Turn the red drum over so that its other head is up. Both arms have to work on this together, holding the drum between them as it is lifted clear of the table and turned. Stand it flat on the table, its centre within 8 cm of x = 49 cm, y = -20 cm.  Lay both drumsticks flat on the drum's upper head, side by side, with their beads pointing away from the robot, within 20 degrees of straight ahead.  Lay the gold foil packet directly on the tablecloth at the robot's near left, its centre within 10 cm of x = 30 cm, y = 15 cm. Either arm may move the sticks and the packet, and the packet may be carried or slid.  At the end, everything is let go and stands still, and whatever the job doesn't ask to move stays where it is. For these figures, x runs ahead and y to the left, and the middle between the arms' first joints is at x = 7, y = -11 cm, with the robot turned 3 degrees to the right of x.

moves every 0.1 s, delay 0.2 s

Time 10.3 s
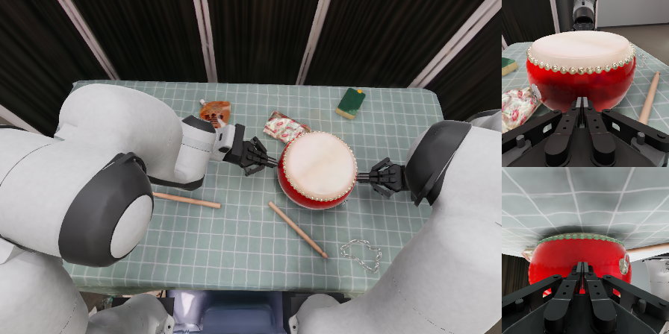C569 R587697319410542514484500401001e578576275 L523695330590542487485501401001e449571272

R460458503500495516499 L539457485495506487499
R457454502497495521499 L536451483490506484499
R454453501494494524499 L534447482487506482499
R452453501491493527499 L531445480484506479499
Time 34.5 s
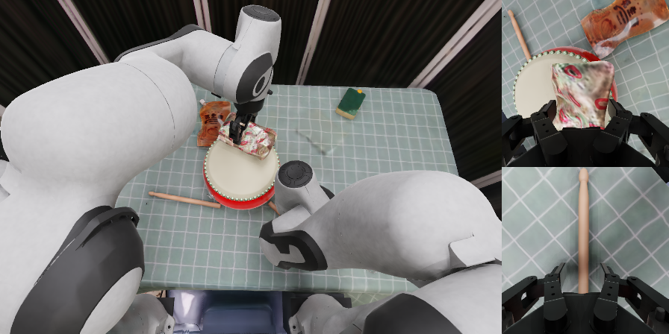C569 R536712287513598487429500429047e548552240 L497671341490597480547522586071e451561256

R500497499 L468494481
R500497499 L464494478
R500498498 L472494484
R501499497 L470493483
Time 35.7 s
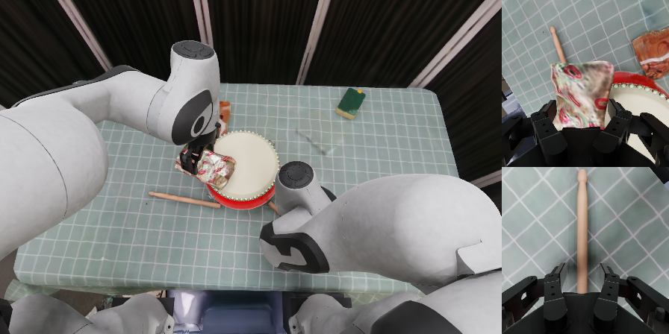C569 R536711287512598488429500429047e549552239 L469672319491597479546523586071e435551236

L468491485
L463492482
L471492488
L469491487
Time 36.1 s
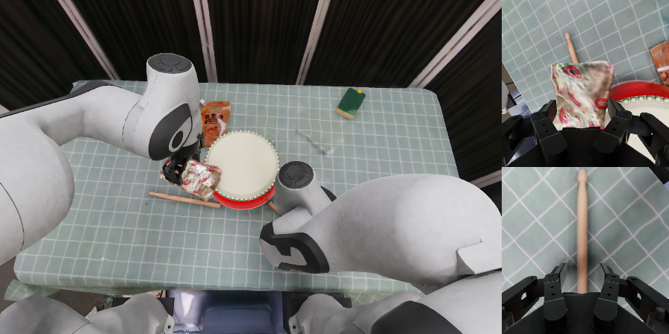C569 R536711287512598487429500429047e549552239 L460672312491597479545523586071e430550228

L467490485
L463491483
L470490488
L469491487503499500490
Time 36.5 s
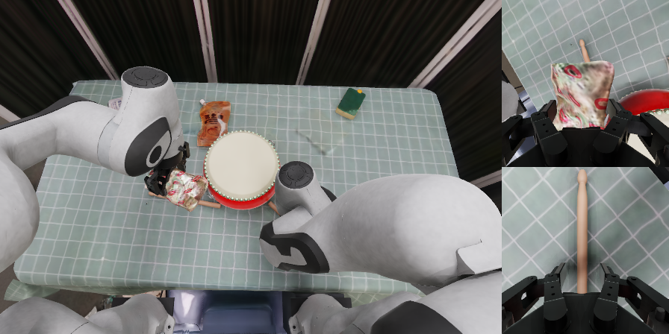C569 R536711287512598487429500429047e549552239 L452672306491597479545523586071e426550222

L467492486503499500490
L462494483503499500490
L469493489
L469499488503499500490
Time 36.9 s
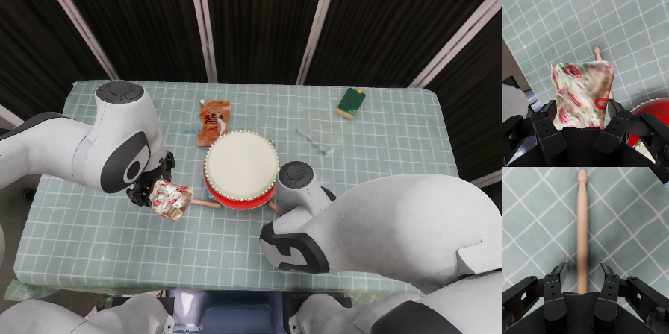C569 R536711287512598487429500429047e549552239 L443673299491597479545523586071e422550213

L468505488503499500490
L465511486503499500490
L472507492503499500490
L477514496503499500490
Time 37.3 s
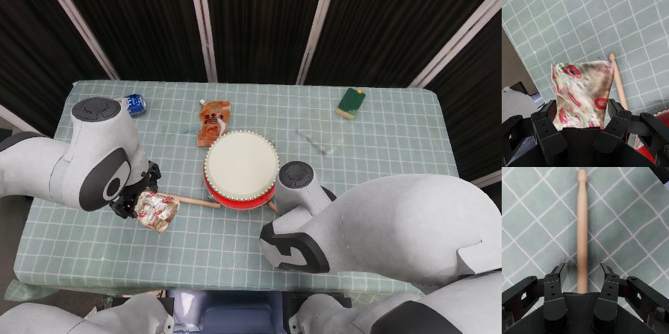C569 R536711287512598487429500430047e549552239 L433676292491597479545523586071e419551206

L480520499503499501490
L480529500503499501490
L482522503
L483528505
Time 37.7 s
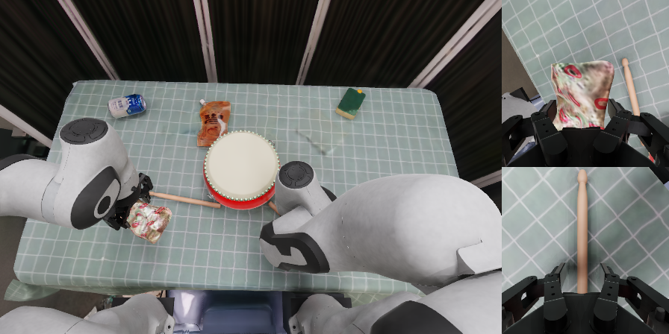C569 R536711287512598487429500430047e549552239 L428683287492598481545521587070e419552204

L483533508
L482538510
L483531510498499503490
L484529511498499503490
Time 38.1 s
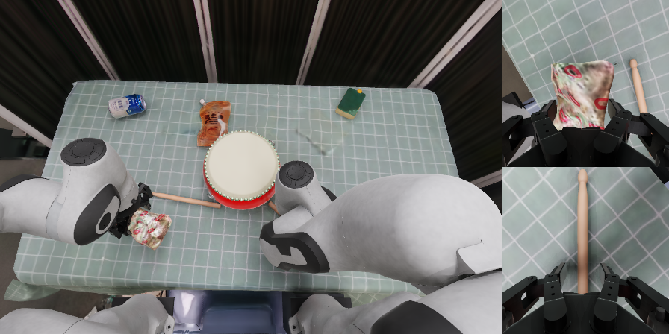C569 R536711287512598488429500430047e549552239 L427692285493598483545518588070e420551209

L485526514498499503490
L486524515
L486523514
L486520514
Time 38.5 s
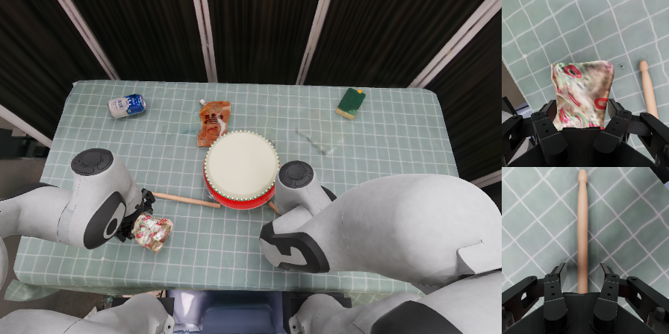C569 R536711287512598487429500430047e549552239 L426699284493598482544519587070e422550218

L486516515
L486514515
L487513516
L487512517
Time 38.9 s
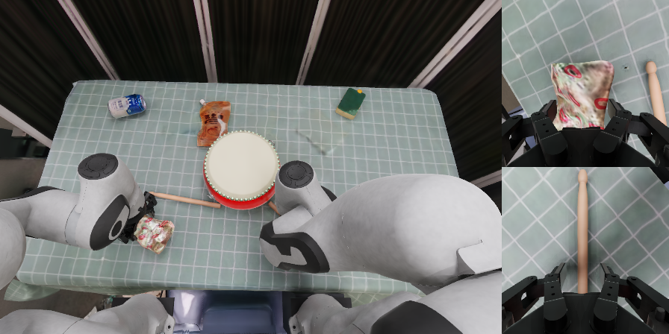C569 R536711287512598487429500430047e549552239 L426705283493598481544520587070e424550226

L487513517
L488511517
L488509517
L488507517
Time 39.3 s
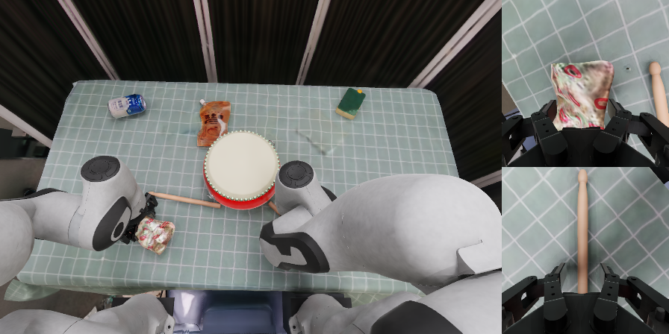C569 R536711287512598487429500430047e549552239 L425707283493598481544520587070e425550229

L488505518
L488504518
L488503518
L489503517
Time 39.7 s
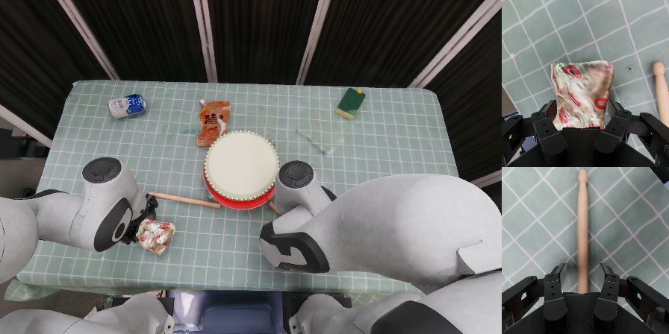C569 R536711287512598487429500430047e549552239 L425708283493598481544520587070e425550232

L491504512
L494504506
L498503501
L500501499
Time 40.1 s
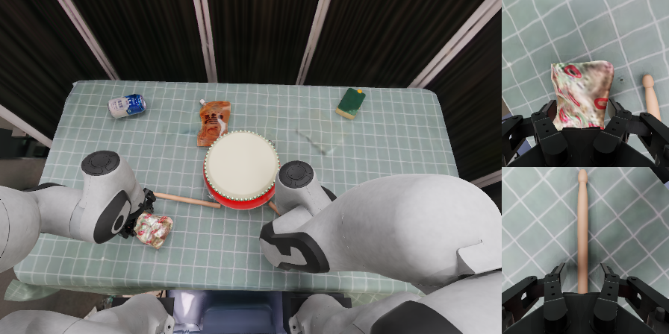C569 R536711287512598487429500430047e549552239 L422709287491598481543521588070e426551235

L502498499
L502497499
L502497500
L502497500
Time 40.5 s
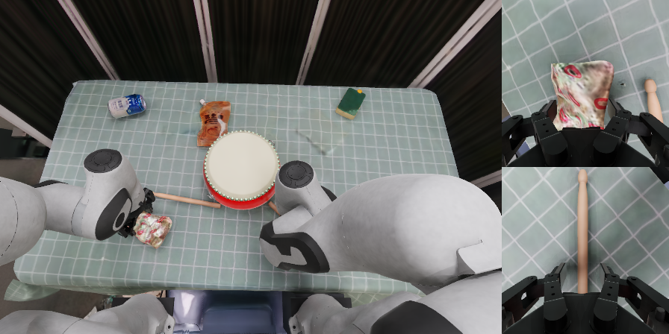C569 R536711287512598487429500430047e549552239 L422710287490598480543522587070e426551238

L502497499
L502497499
L502497499
L502497499
R500500500500499500460 L502497499501500499515
R500500500500499500460 L502497499501500499515
R502494498500499500460 L503490500501500499515
R503487496500500500471 L503484500500500499509
R505469493501497501486 L505466503
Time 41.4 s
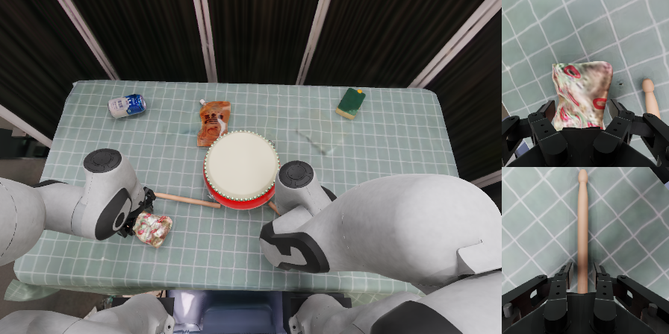C569 R536711287512598487429500429014e550551237 L422709288491598481544521588085e426551235

R506452491501494502485 L507451506500499500500
R504448493502489503486 L520453514503496499500
R501450494503485505490 L532461521506493498500
R499458494504483505490 L541473523507489498500
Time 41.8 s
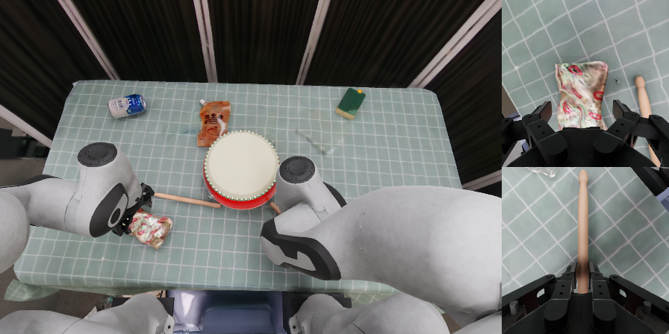C569 R538703286514598485432498426015e556550229 L423699290491598482544520588085e424550226

R499467495504482504490 L546490521506487498462
R499473496503482504490 L548502521505486498462
R498477498503482503490 L548510523505486497464
R499484498502486502490 L537512519503489498479
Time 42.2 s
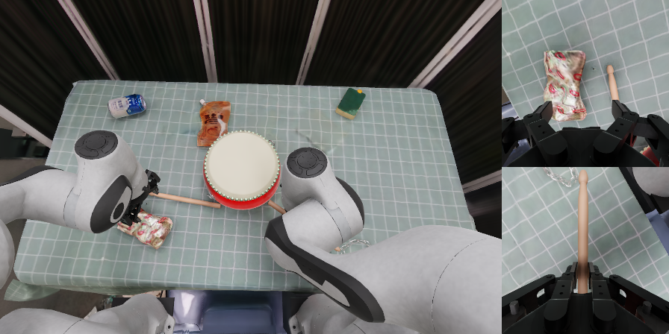C569 R537692286511599488444497417015e565550214 L433692296494599491537511592075e424550217

R497483499502485502490 L534522519502489498493
R496481499502483502490 L535529521502488498500
R495479501502482502490 L536533522502488498500
R495474503503480502490 L529545518500491499500
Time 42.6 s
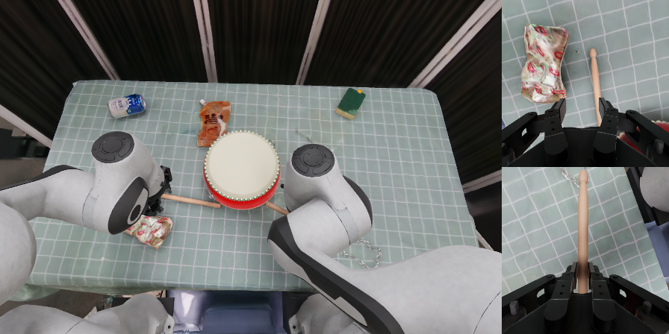C569 R536686286510599490459495409015e571552206 L444693302499600499527501596047e426550222

R494470505503477502490 L521554513498493500500
R495475504503481502490 L513550509497495500500
R495473505503480502490 L508547506496496501500
R495471505503477502490 L507541506497497501500
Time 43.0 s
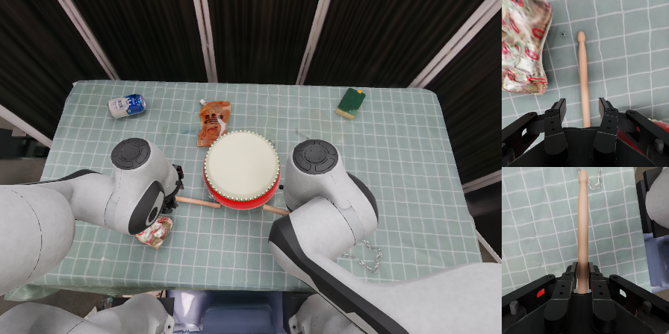C569 R535679287509599493478495403015e575555200 L450701305501600503522497598047e431551233

R494469507503474502490 L507531506497498500500
R492467508504473502490 L507523505497498500500
R491468509504473502490 L506517504
R491471509504473502490e529514497 L505514504
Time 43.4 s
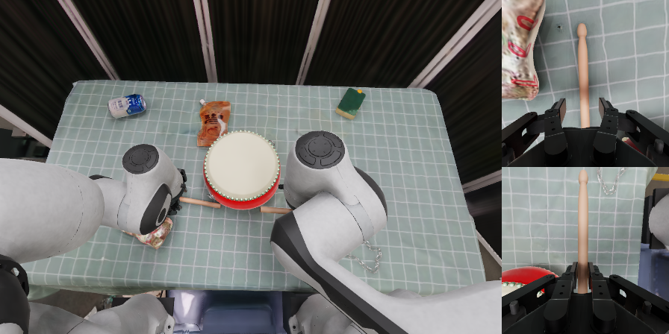C569 R534672289507600495499495400015e580557197 L451708305501600502520498598047e435553242

R490475511504472501490e527511503 L505513504
R489478512503472501490 L505513503
R487481513503472500490 L504513502
R487484514504472500490 L502512500
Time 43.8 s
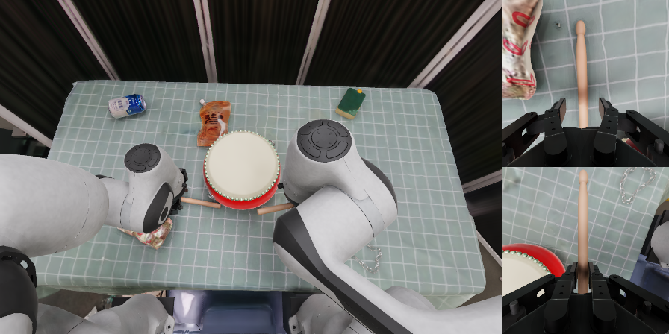C569 R531663292505600500526498404015e586560195 L451709306501600501520498598047e436553244

R486488516504472500490 L500510499
R485491517504472499490 L500506499
R484495519504473499490
R482498522504473499490 L500498499
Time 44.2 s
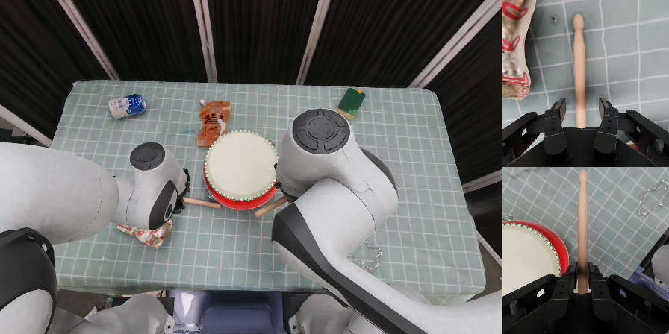C569 R526658295503600503556501417015e590561199 L452712306500600499519501598047e437555248

R480503525504473498490 L500496499
R478507527504472498490 L500496499
R476511530504472497490 L500496499
R475514531505473496490 L500496499
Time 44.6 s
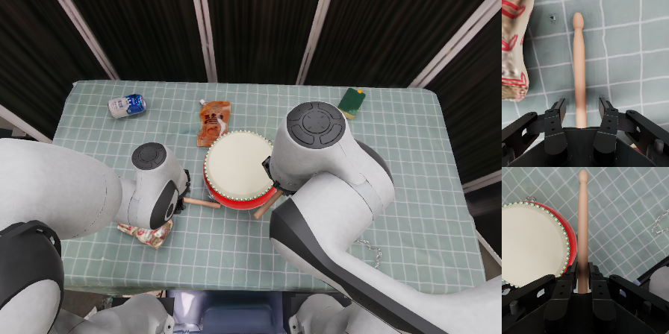C569 R522657299501600506574504433015e591560203 L452713306500600499519501598047e438555249

R475516532505473496490 L500496499
R475518533505473495490 L500496499
R475518533505472495490 L500496499
R475518533506472495490 L499496499
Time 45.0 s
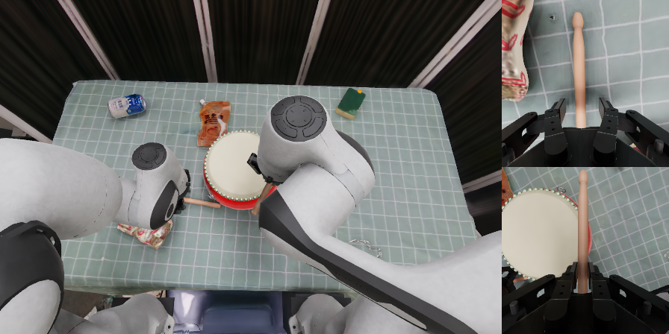C569 R515660306498600510591505460015e587557213 L452713306500600499519501598047e438555249

R474520533506473495490 L499496499
R474521532506473495490 L499497498
R481517525505481495490 L499498497
R485520520504486495490 L498499496
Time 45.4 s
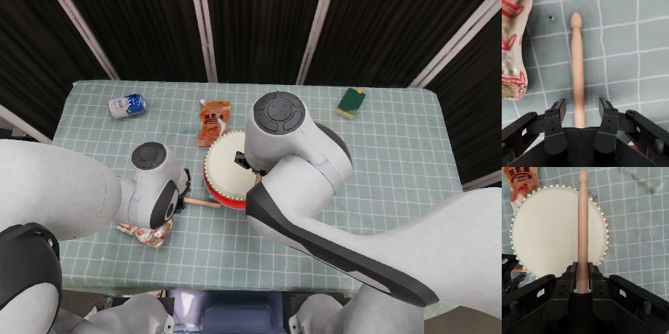C569 R508664314497599513599505487015e580554222 L453712307501600500519500598047e438555249

R488521516504490496490 L498500496
R489522514504491497490 L499500498
R491521512503492498490
R491519510503493498490
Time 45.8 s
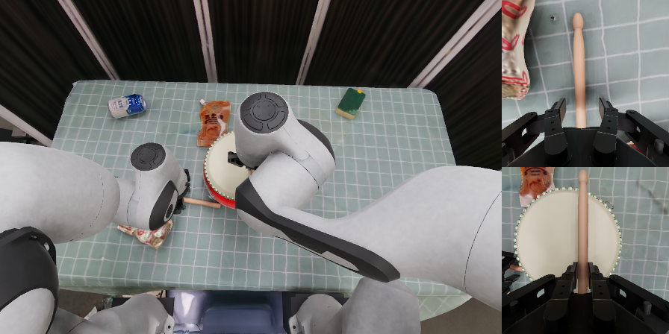C569 R506668317498599514600502498015e574552227 L452712306501600500519500598047e438555248

R492513508503496499490
R493512506502498499490
R493511505
R494513504
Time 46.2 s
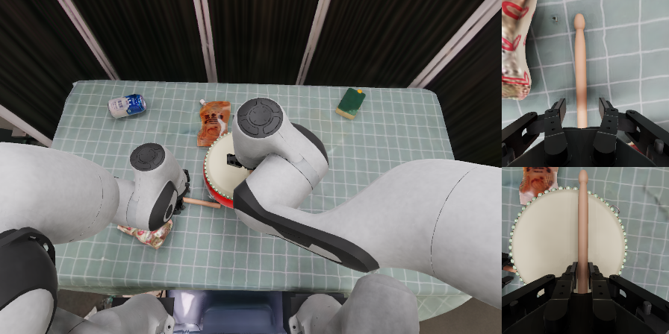C569 R505673319499599516600501504015e569551230 L452712306501600499519500598047e437555248

R493514503
R493514503
R493512502
R493509501
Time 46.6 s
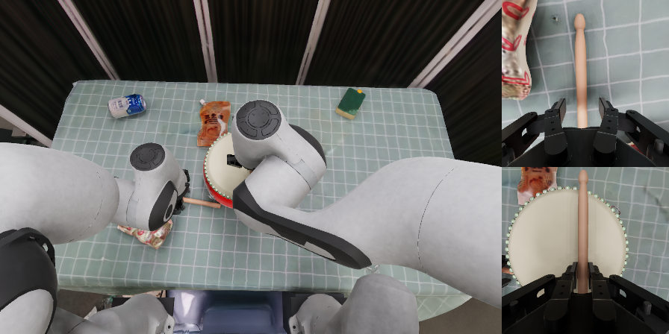C569 R505675320499599516600500504015e567551231 L452712306501600499519500598047e437555248

R493507500
R493506500
R494505500
R497504500
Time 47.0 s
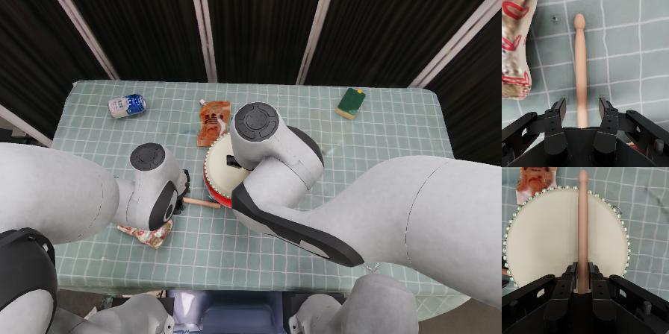C569 R504676320499599517600500505015e564551232 L452712306501600499519500598047e437555248

R499503500
hold
hold
hold
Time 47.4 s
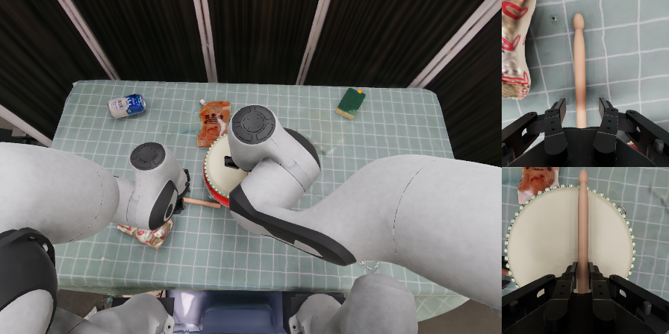C569 R503678321499599517600500505015e563551233 L452712306501600499519500598047e437555248

hold
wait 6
R500499499500500500514 L499501500500500500460
R500499499500500500511 L499501500500500500460
R500499499500500500511 L499501500500500500460
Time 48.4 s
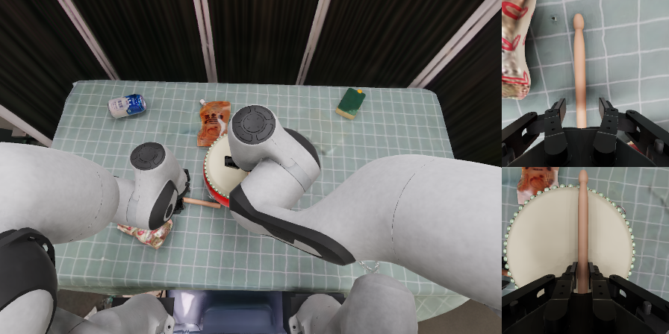C569 R503678321499599517600500505015e563551233 L452712306501600499519500598045e437555248

L500501500500500500470
L500501500500500500484
L500501499500500500486
L500501499500500500486
